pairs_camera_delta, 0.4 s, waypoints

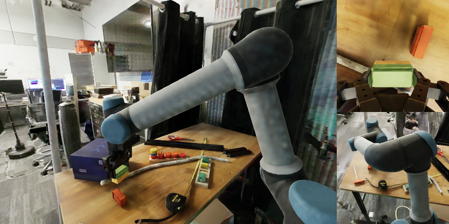R -200 242 624, 1 97 24, -48 22 -85, 60. Camera 461, -1 -97 -24

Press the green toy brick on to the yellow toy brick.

position x=+64 y=+10 z=+44 rotation rx=-0.3 ry=-29.1 rz=-7.1 grip=-40
